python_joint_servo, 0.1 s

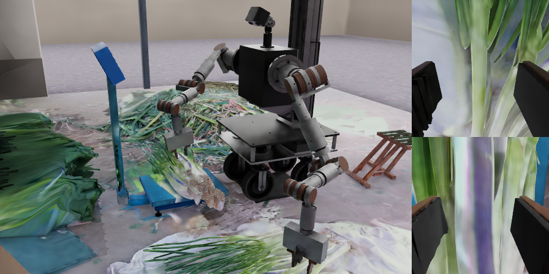R joints -32 113 75 -23 -3 99 125, 420 -28 281, -16 -25 -96, -98 -5 17, 45. L joints -69 -63 48 -89 -35 90 -2, 225 819 161, 1 0 -100, 47 -88 1, 50. Camera 891 1684 1024, -32 -88 -34, -94 34 0
right.servo_j([-0.555, 1.978, 1.311, -0.400, -0.054, 1.732, 2.187])
right.gripper.move(0.045)
left.servo_j([-1.202, -1.106, 0.839, -1.554, -0.619, 1.575, -0.040])
left.gripper.move(0.050)

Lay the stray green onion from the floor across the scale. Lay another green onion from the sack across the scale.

right.servo_j([-0.562, 1.974, 1.297, -0.443, -0.042, 1.770, 2.187])
right.gripper.move(0.044)
left.servo_j([-1.198, -1.115, 0.842, -1.553, -0.616, 1.556, -0.033])
